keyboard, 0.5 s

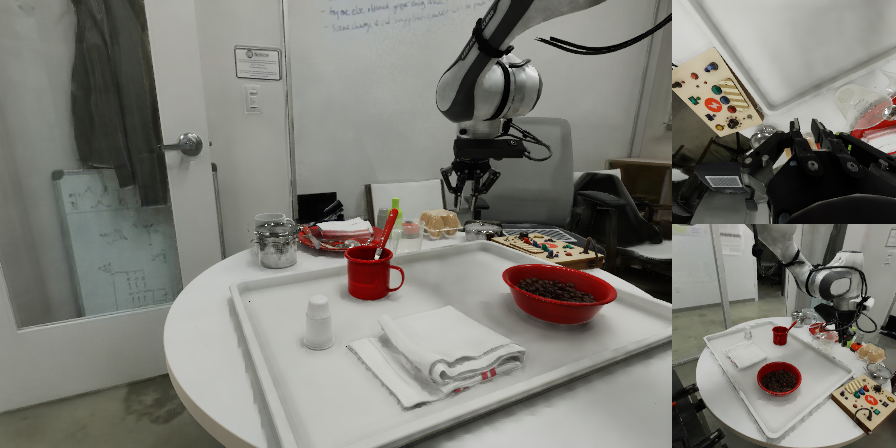R 304 177 853, 0 98 21, -99 -2 12, 23. Camera 311, 0 25 97, 100 1 0

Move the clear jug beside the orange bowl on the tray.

> a53 r7 s8 i4 e7 j1 z10
